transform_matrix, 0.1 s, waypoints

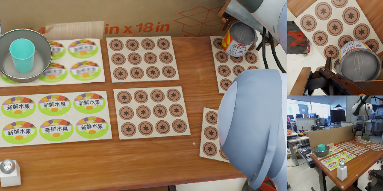R 704 -236 47, -3 0 -100, 57 82 -2, 85. Camera 159 196 861, 43 -20 -88, -8 -98 19
matrix: -0.822 0.569 -0.034 0.704 0.569 0.822 0.000 -0.236 0.028 -0.019 -0.999 0.047; gripper: 0.085

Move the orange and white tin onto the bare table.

matrix: -0.823 0.568 -0.010 0.712 0.568 0.823 -0.005 -0.237 0.005 -0.009 -1.000 0.034
